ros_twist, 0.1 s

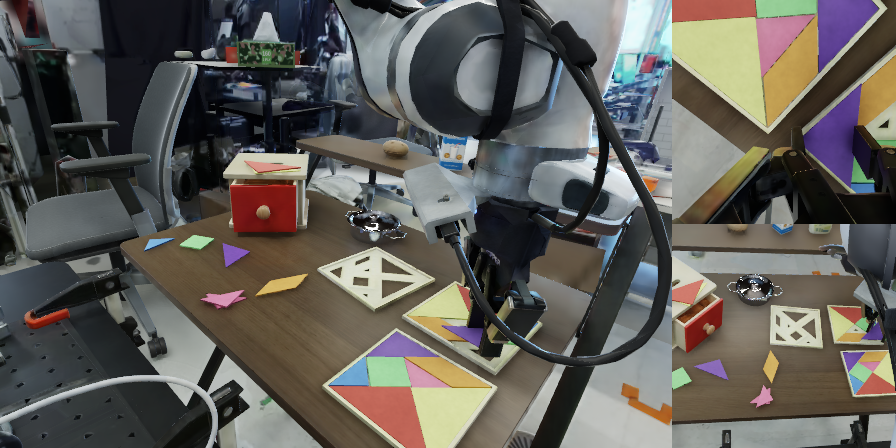R 612 -228 38, -1 0 -100, 71 70 0, 41. Camera 249 -348 318, 65 64 -41, 71 -70 4

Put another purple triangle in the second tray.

twist: {linear: {x: 0.000, y: 0.000, z: -0.003}, angular: {x: 0.00, y: 0.00, z: 0.00}}
gripper: {position: 0.002}
